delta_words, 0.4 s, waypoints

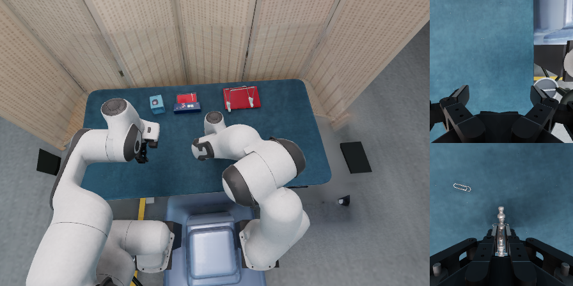R 10 1100 447, 0 100 0, -18 0 -98, 10. L -268 837 325, 1 100 -1, -1 -1 -100, 85. Camera 1149, 1 92 39, 100 -2 0

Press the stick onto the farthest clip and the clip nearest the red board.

R left 1 down 11 tipaway 0 close 10
